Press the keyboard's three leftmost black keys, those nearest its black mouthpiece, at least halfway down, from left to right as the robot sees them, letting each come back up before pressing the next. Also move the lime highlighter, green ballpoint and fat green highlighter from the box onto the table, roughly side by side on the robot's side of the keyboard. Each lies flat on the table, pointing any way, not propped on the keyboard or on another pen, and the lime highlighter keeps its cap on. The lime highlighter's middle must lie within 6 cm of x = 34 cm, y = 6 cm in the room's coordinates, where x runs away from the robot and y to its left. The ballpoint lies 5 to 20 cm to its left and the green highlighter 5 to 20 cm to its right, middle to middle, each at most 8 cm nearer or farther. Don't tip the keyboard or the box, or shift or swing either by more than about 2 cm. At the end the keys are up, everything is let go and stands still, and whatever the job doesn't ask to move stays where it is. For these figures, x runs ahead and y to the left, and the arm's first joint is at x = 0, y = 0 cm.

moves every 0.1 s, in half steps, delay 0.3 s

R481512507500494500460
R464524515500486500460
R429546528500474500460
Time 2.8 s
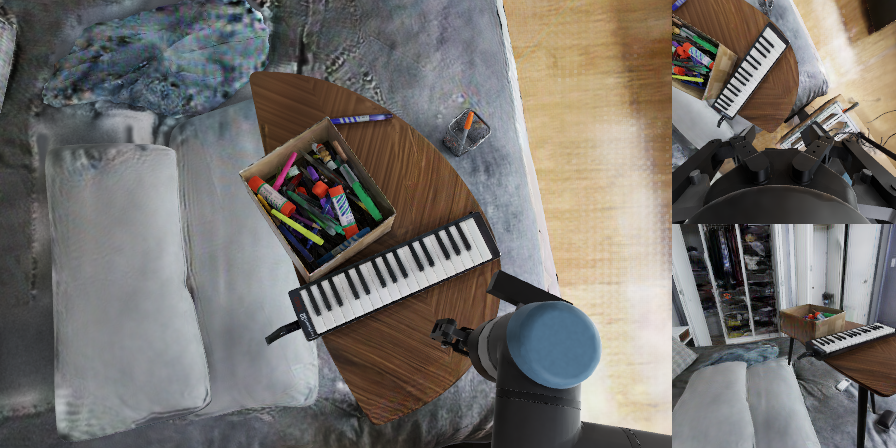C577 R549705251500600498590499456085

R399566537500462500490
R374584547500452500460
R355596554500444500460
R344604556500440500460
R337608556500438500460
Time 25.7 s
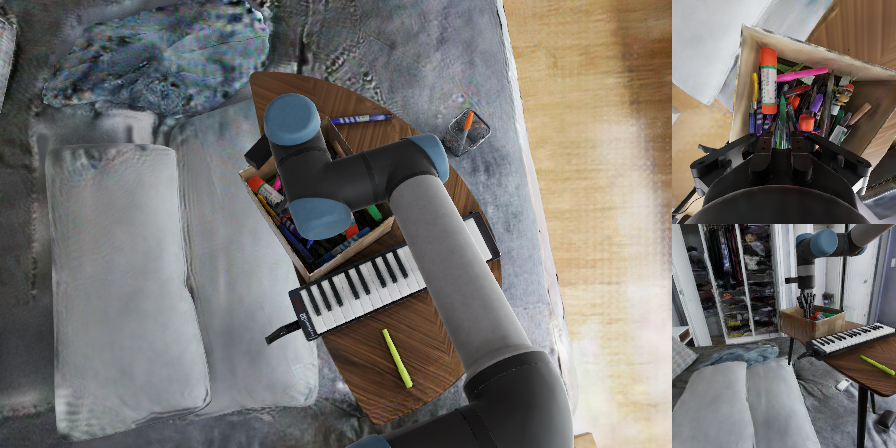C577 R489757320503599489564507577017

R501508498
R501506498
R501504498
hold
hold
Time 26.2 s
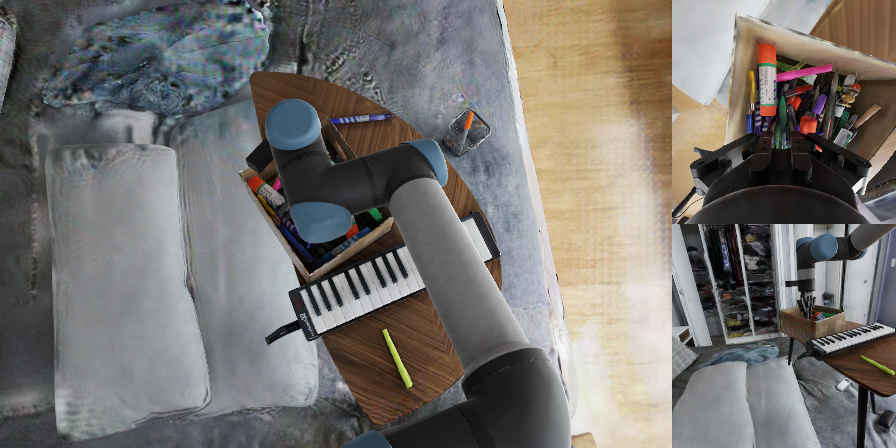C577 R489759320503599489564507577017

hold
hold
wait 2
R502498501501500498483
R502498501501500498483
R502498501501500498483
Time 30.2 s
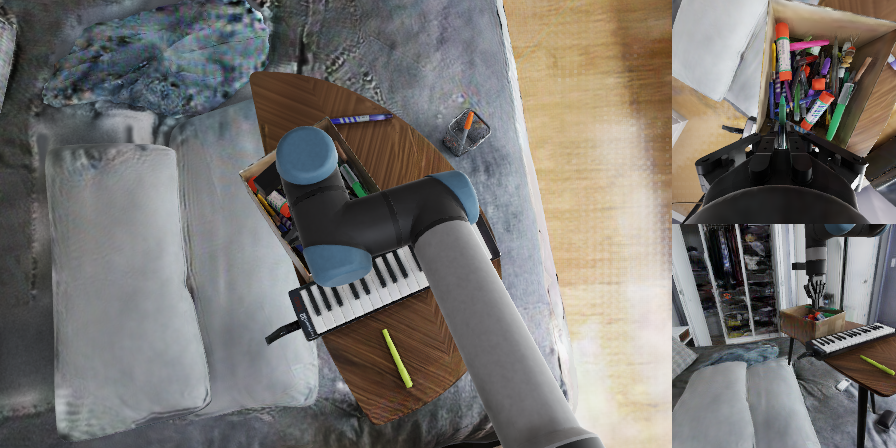C577 R495742298501600492574505567008

R569560304510538499491
R566576307507538500491
R562596325507536500491
R555612342507534500491
R542624381506526499491
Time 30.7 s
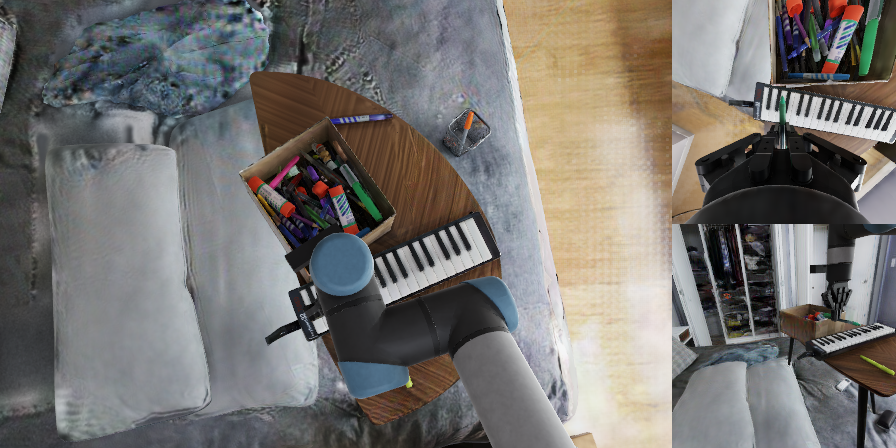C577 R504745271500600496584502554008

R531632415503518499491
R519614448503510499491
R512596470
R508576484
R507562490
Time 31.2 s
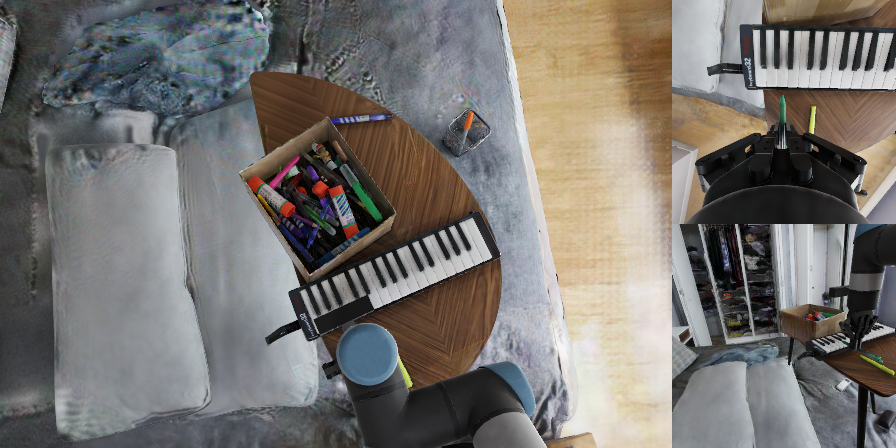C577 R511763250500600500592500540008

R506544494
R505530496
R504520498498500499514
R504512498498500499514
R504510498498502499514
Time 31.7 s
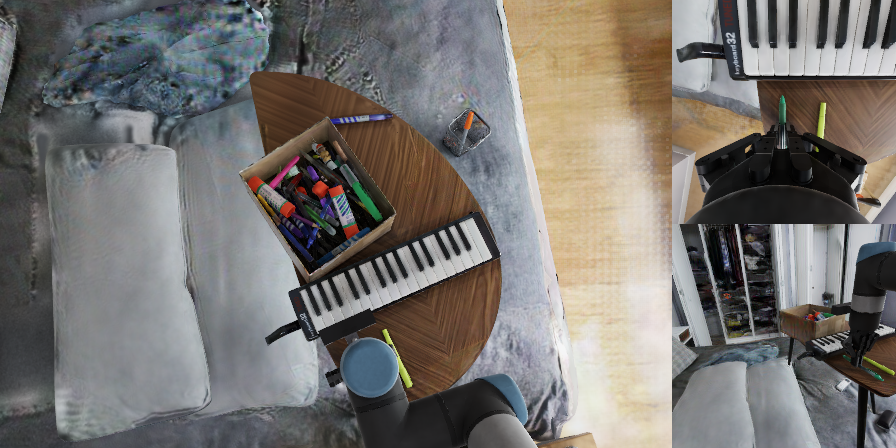C577 R512773248500600501592500539008

R504506498498502499514
R504504498498500499512
hold
hold
hold
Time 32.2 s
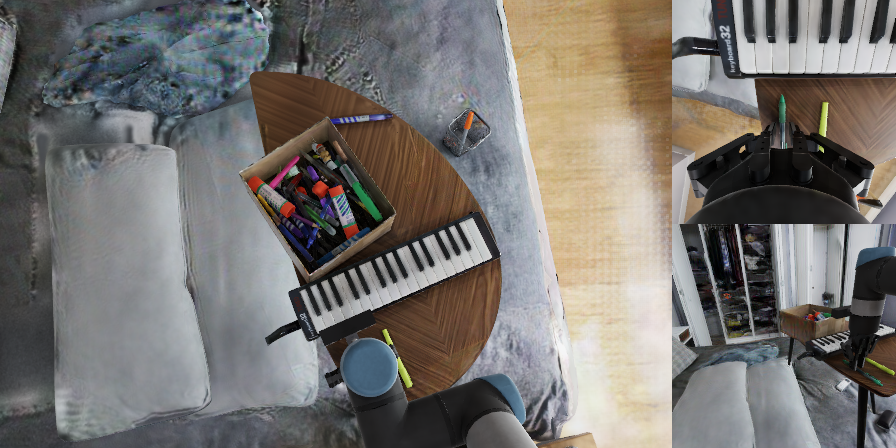C577 R512774248500600500592500539022

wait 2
R499480502
R499460502
R498426506503498495500
R499396509505496489500
R498374539508494481500
R498362568509492475500
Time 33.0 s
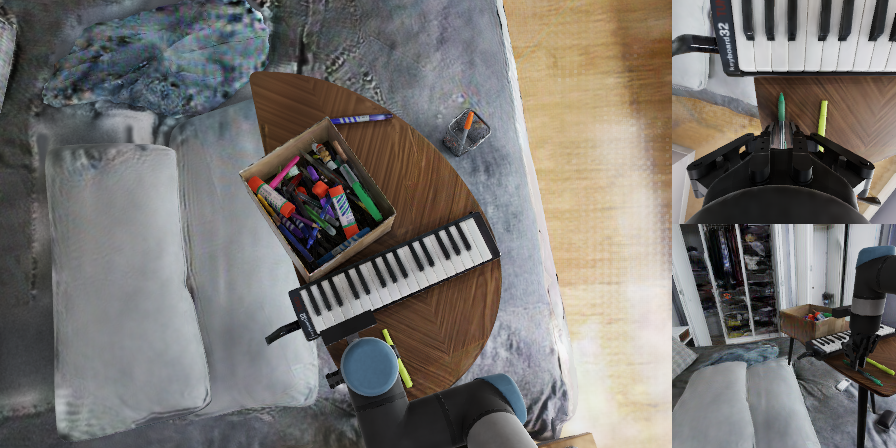C577 R513772247501600499592500539023

R497372610510490471500
R496384641511488469500
R495400664511488469500
R494412678511488469500
R495430688510488471500
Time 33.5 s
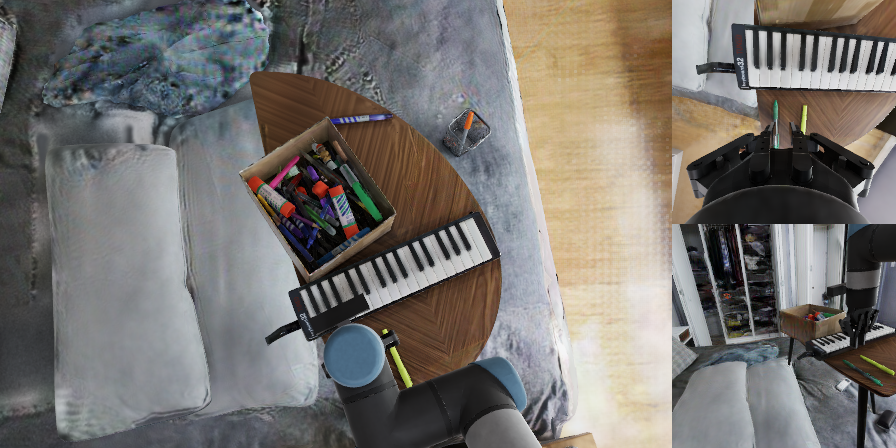C577 R513754257512599503590488543023

R494444692510488471500
R494466696508488469500
R494484699509488468500
R495502690508490469500
R493514682509490472500
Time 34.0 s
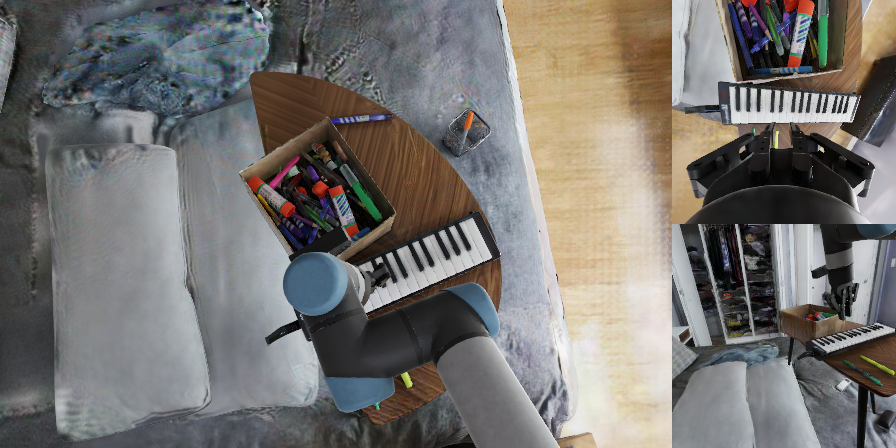C577 R513743284527596509584472547023

R494518651508492477500
R495518625505492482500
R495514585503494488500
R496510554503496492500
R496506528
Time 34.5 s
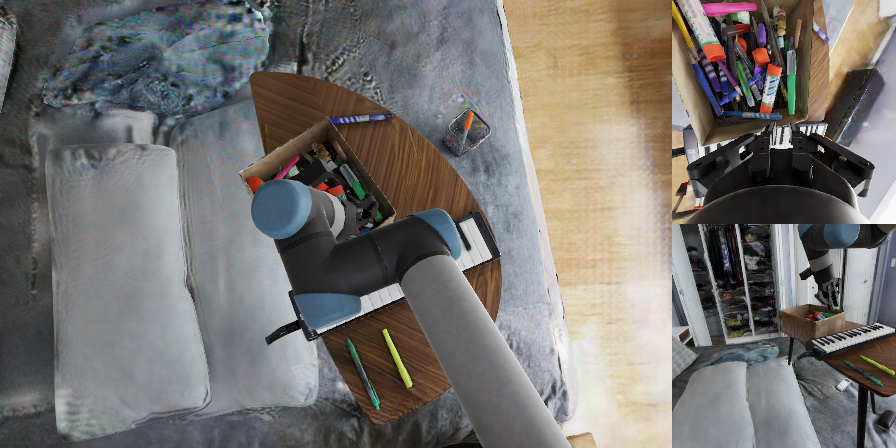C577 R512743308540591514577459549023

R497504515
R497502508
R497500505
R498500503
hold
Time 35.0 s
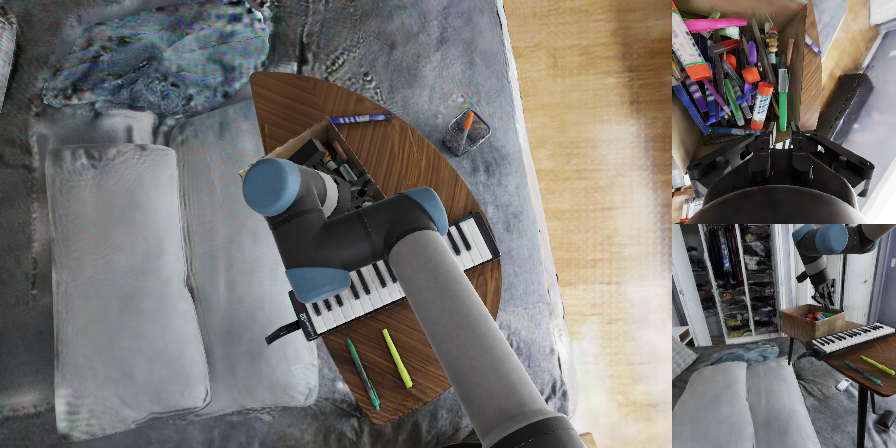C577 R512745316543589516574455550023

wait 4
R508518503
R517538506
R525552509
R529558510
R529558510
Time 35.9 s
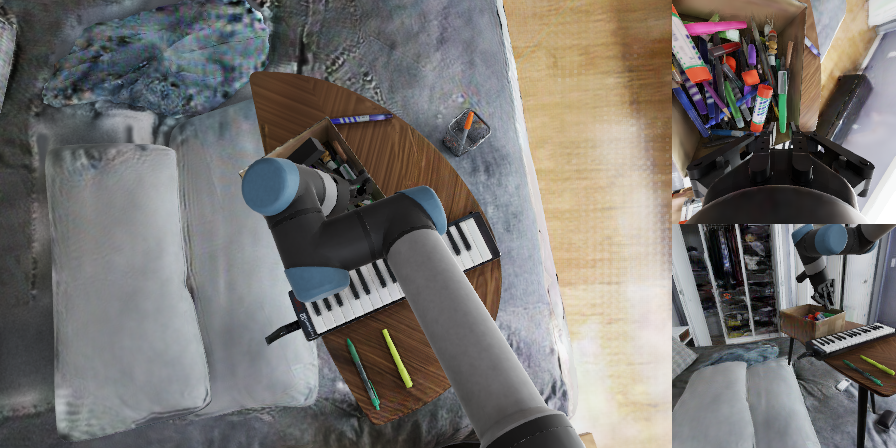C577 R512745317543589517574455550023

R528554509
R524546506
R521540504
R518528502
R512520500
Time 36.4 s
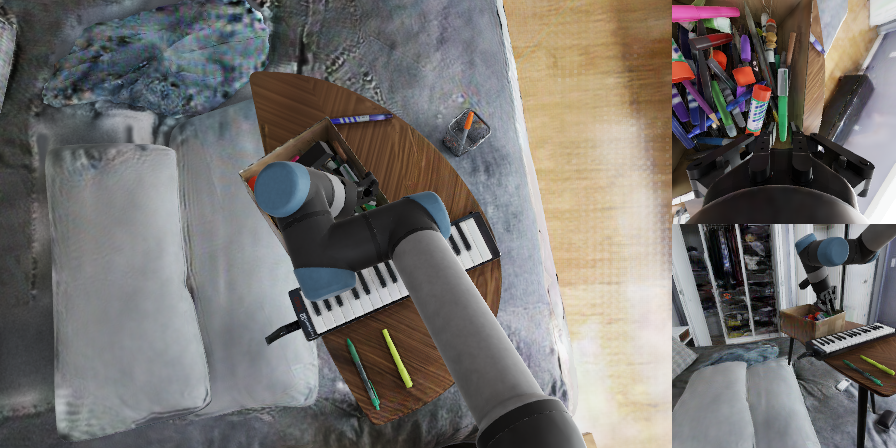C577 R516753319543589517574455550023

R510512499
R507508500
R506506499
R506506499
R504504498
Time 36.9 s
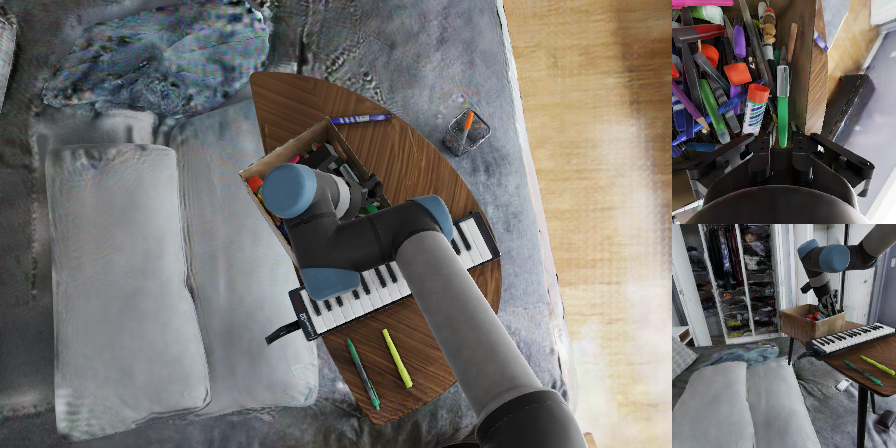C577 R517756319543589517574455550023

R503504499
hold
hold
hold
hold
hold
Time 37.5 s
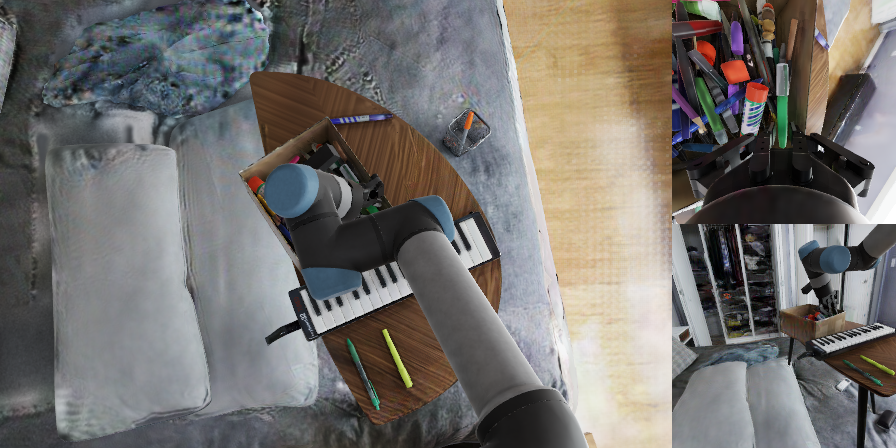C577 R518757319543589516574455550023

R498498499500500500477
R498498499500500500477
R498498499500500500477
hold
R498496499500500500484
R498496499500500500485
R496488499500500500485
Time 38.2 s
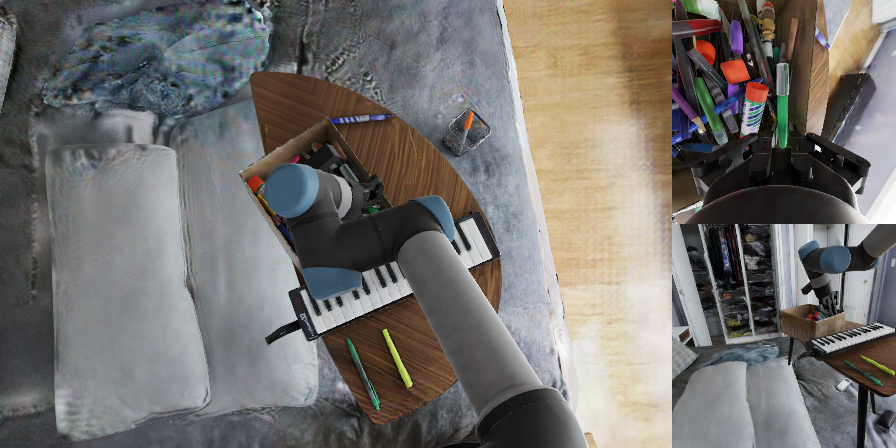C577 R518757319543589516574455550015

R496478499502500501485
R491462499
R489448498
R483428496
R480412494
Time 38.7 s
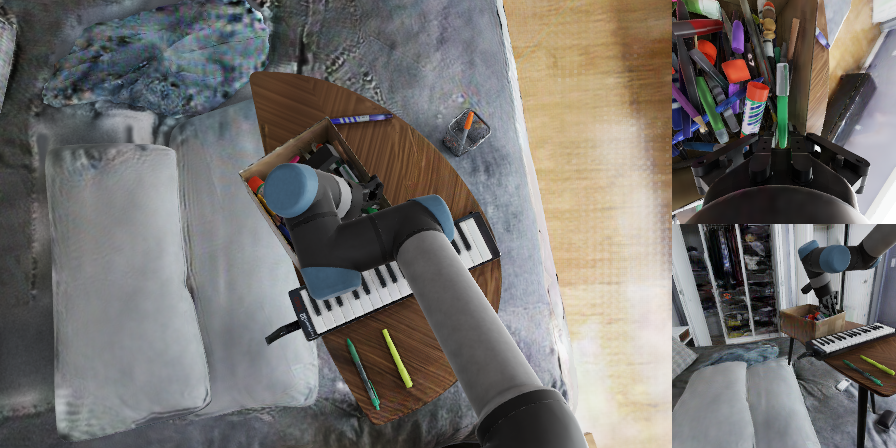C577 R517756319543589516574455550015

R480412494
R482418495
R486440496
R491460499
R496476499
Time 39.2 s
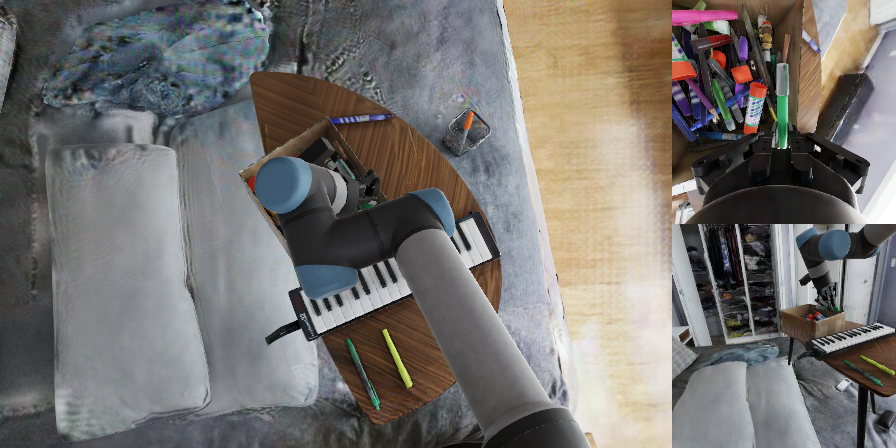C577 R515745318543589516574455550015

R497486501
R499490502
R499492502
R499494502
hold
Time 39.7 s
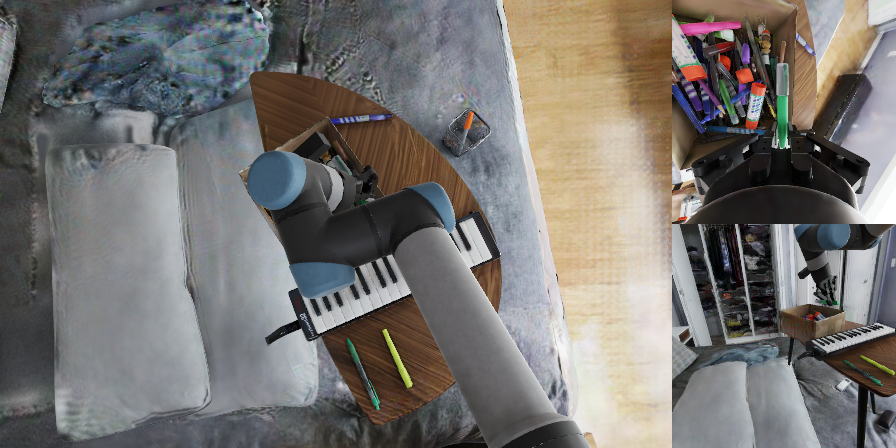C577 R514741318543589516574455550015

hold
hold
hold
hold
R511502479498502503490
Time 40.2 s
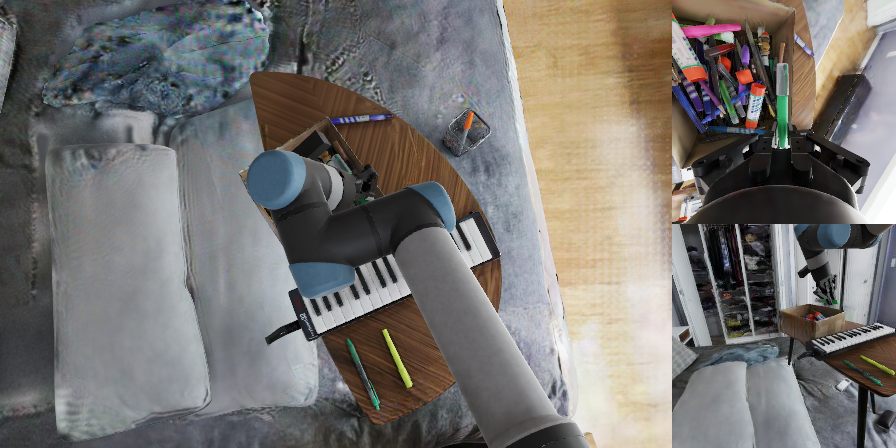C577 R514740318543589517574455550015

R523502458497504508490
R545502417495506516490
R564504384493508522490
R581504354492510526490
R591506335490512529490
R597514322490512534490
R599522316490512534490
R597540315489512536490
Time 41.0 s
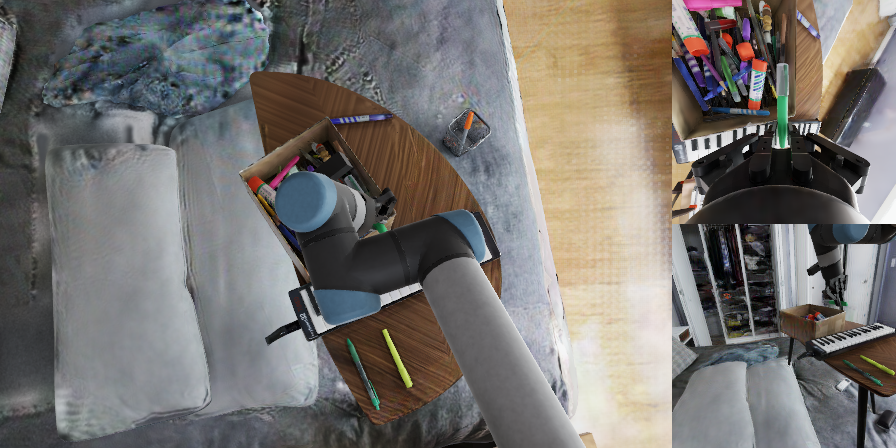C577 R522740303534593513580464548015

R596556317489512536490
R594572320490512537490
R592584323490514537490
R583600339490512534490
R574612355491512532490
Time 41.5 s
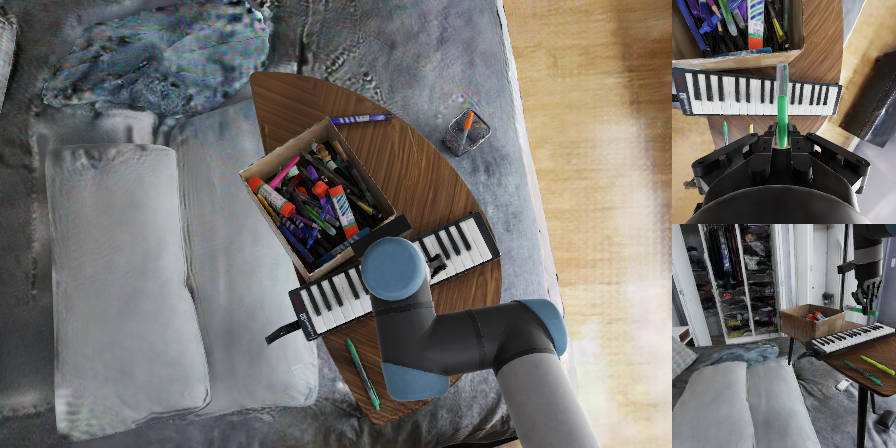C577 R537744276518598505588482544015

R555622390494508524490
R537628421495506516490
R522612452497504508490
R511594472
R506574483
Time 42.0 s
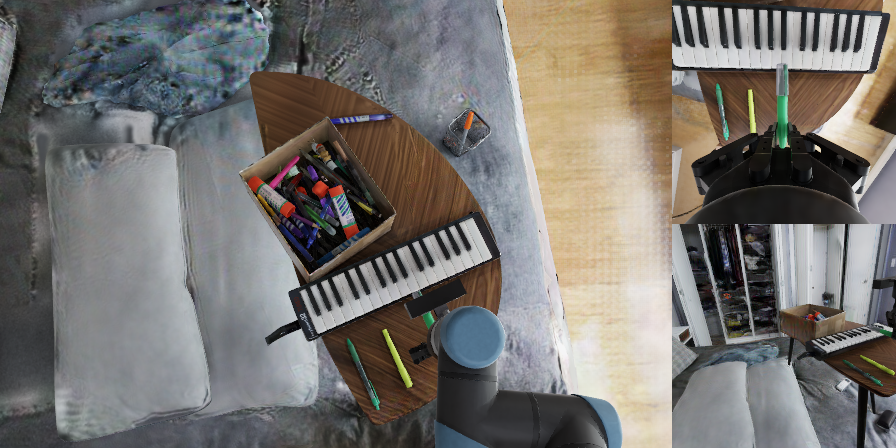C577 R548760255502600501592498540015

R505560489
R503542492
R502530494
R501518496499500502516
R501512496499500502516
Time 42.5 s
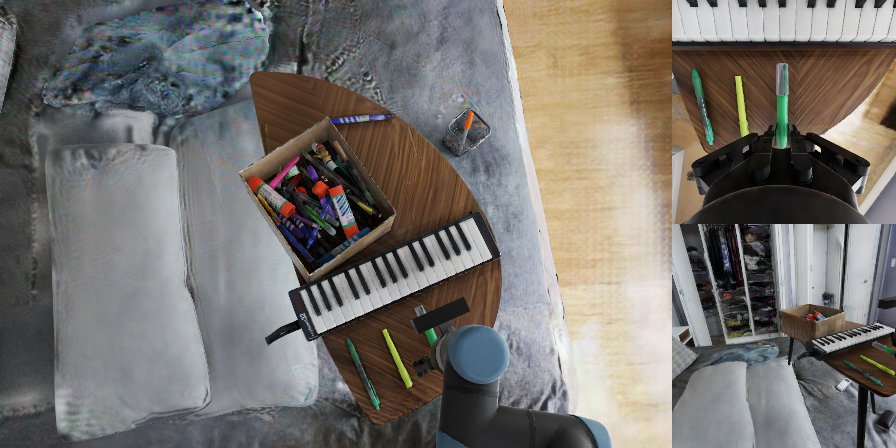C577 R549772252500600501592499539015

R501508496499500502516
R501506496499500502516
R502506497498500499514
R502504497
hold
